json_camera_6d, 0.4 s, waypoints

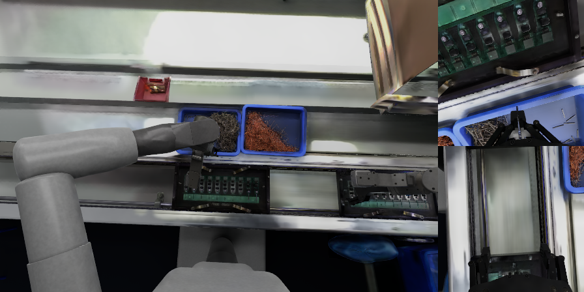R 403 131 794, -47 19 86, 4 -97 24, 71. L -42 27 876, 1 23 97, -96 -26 7, 2. Camera 917, -1 -24 -97
{"right": {"position": [0.403, 0.131, 0.794], "rotation": [-0.884, -0.142, -0.445, 0.037, -0.971, 0.236], "gripper": 0.071}, "left": {"position": [-0.042, 0.027, 0.876], "rotation": [-0.273, 0.936, -0.223, -0.962, -0.264, 0.073], "gripper": 0.002}}

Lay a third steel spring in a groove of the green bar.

{"right": {"position": [0.403, 0.131, 0.794], "rotation": [-0.883, -0.141, -0.447, 0.036, -0.971, 0.235], "gripper": 0.072}, "left": {"position": [0.040, 0.142, 0.861], "rotation": [-0.090, 0.969, -0.231, -0.996, -0.084, 0.035], "gripper": 0.000}}
